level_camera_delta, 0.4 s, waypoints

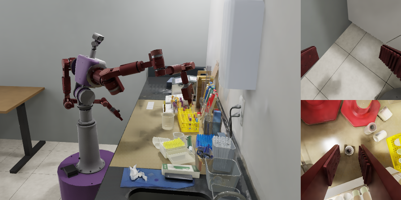R 305 719 1833, 26 95 -16, -35 -6 -94, 26. L -334 1160 2618, 47 81 33, 55 2 -84, 92. Base. Head -42 33. Camera 762, 0 34 94, 100 0 0

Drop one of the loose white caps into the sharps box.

R506522499500500500501 L500500500500500500500 E501499
